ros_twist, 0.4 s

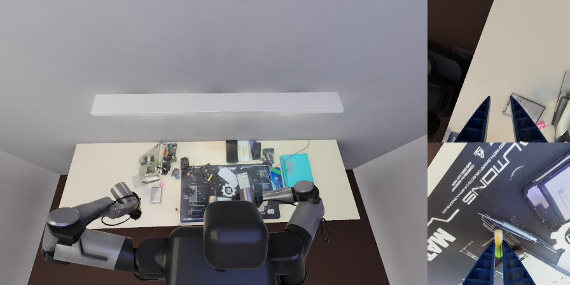R 248 -186 18, 12 -11 -99, 66 75 0, 9. L 197 417 126, -7 15 -99, 90 44 0, 26. Camera 61 28 1272, 42 -2 -91, -1 -100 2

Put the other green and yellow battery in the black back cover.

right_twist: {linear: {x: 0.000, y: 0.000, z: 0.054}, angular: {x: 0.00, y: 0.00, z: 0.00}}
right_gripper: {position: 0.000}
left_twist: {linear: {x: 0.000, y: 0.000, z: 0.000}, angular: {x: 0.00, y: 0.00, z: 0.00}}
left_gripper: {position: 0.026}
